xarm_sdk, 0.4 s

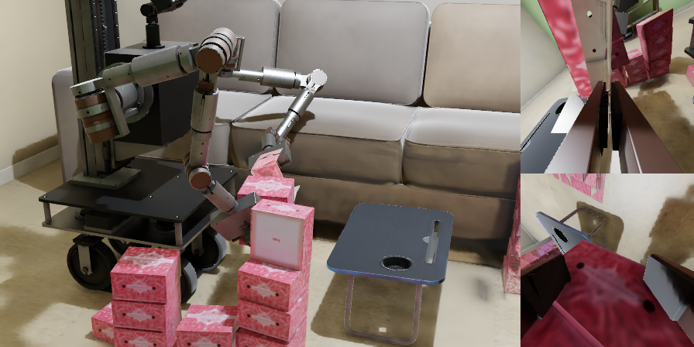R 418 -277 389, 38 54 -75, -84 -13 -53, 72. L 318 85 428, 35 -91 -24, -87 -21 -45, 3. Camera 944 -1739 1142, -32 88 -34, 94 34 0
right.set_servo_cartesian([418.5, -276.8, 389.1, -144.8, 24.1, -65.3])
right.set_gripper_position(848)
left.set_servo_cartesian([318.5, 85.0, 427.7, -117.5, -59.3, -135.0])
left.set_gripper_position(37)

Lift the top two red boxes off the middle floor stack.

right.set_servo_cartesian([423.6, -271.7, 388.9, -144.6, 24.2, -65.1])
right.set_gripper_position(849)
left.set_servo_cartesian([321.2, 88.1, 428.6, -117.6, -58.7, -134.5])
left.set_gripper_position(0)
